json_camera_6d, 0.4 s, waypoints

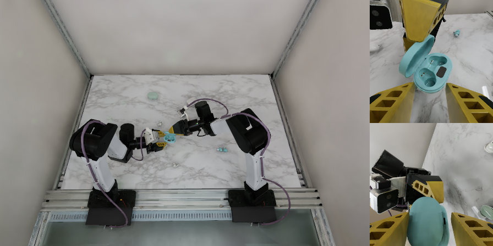R -62 43 975, -95 27 13, 17 14 98, 51. L -98 81 985, 93 -10 35, 25 88 -40, 38. Camera 951, 1 -51 -86
{"right": {"position": [-0.062, 0.043, 0.975], "rotation": [-0.249, -0.952, 0.180, 0.172, 0.140, 0.975], "gripper": 0.051}, "left": {"position": [-0.098, 0.081, 0.985], "rotation": [0.268, -0.461, -0.846, 0.249, 0.881, -0.401], "gripper": 0.038}}

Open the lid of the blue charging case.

{"right": {"position": [-0.062, 0.039, 0.972], "rotation": [-0.253, -0.946, 0.202, 0.168, 0.162, 0.972], "gripper": 0.052}, "left": {"position": [-0.099, 0.079, 0.984], "rotation": [0.263, -0.458, -0.849, 0.285, 0.878, -0.386], "gripper": 0.035}}
